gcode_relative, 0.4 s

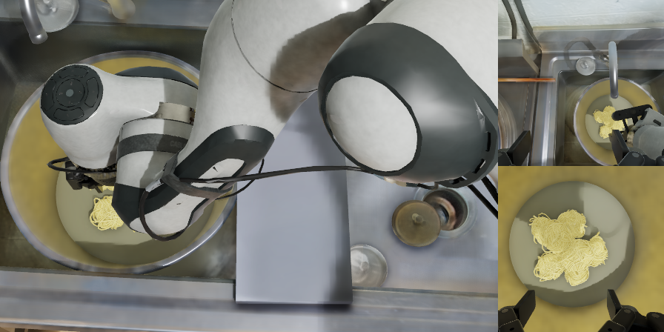R 342 179 -46, 11 0 -99, 17 -99 2, 82. L 350 355 385, 46 0 -89, -3 -100 -2, 90. Camera -39 -14 950, 38 1 -92, 3 -100 0

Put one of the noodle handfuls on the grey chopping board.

T1 G91 G1 X2.5 Y7.5 Z-10.7 A0.0 B0.0 C0.0 S82.7
